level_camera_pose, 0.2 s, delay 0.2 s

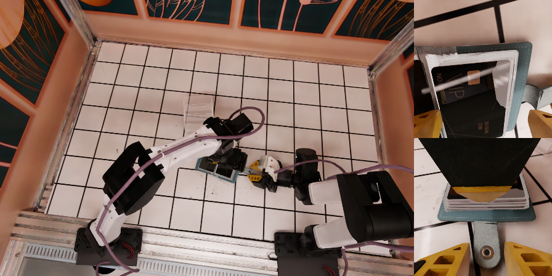R 159 852 203, -86 44 27, 32 3 95, 26. L 78 838 229, 22 97 -9, 92 -23 -32, 68. Camera 868, 1 93 36, 100 -1 0
R540713301414544527532503595026 L519710307522597491592477468068

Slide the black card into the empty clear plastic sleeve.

R540713301414544528532503595040 L514697310521598493592478468068
